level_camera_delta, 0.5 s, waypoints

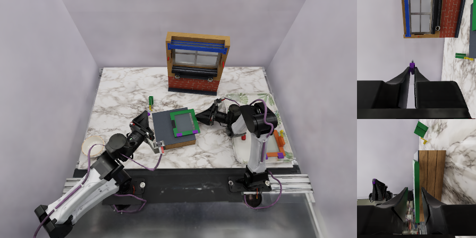R 109 873 513, -93 7 37, 8 100 2, 27. L -131 662 397, 56 1 83, -1 100 -1, 9. Camera 949, 0 87 50, 100 0 0

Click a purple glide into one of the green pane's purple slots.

R497505499499500500499 L500500500500500500491
